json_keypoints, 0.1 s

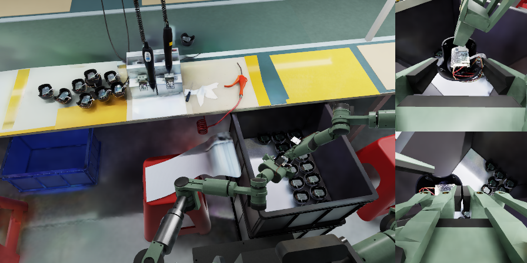R 466 -224 8, 27 23 -94, 64 -77 0, 3. L 430 -182 -7, 50 -58 -65, -76 -65 0, 73. Camera -103 277 1127, 55 -8 -83, -14 -99 0
{"right": {"points": [434.1, -251.5, 120.2, 458.8, -215.4, 7.8, 473.5, -233.0, 7.7]}, "left": {"points": [370.7, -112.6, 71.2, 394.9, -211.9, -7.0, 465.4, -151.4, -6.7]}}

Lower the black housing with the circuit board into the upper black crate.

{"right": {"points": [434.5, -251.6, 113.1, 460.4, -216.0, 0.9, 473.5, -231.9, 0.8]}, "left": {"points": [342.4, -78.6, 109.2, 366.1, -178.5, 30.9, 438.3, -116.3, 31.4]}}
